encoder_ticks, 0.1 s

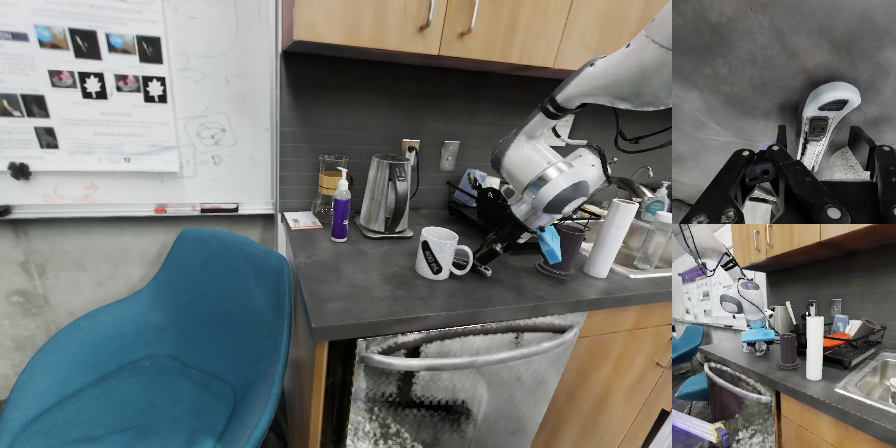R joints 13 7 -30 -143 77 159 -113, 503 -151 27, 47 16 -87, -40 91 -5, 60. Camera 109 584 408, 75 -55 -38, -57 -82 7
2192,2130,1712,424,2930,3856,761,60

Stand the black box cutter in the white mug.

2190,2140,1712,431,2933,3849,754,59
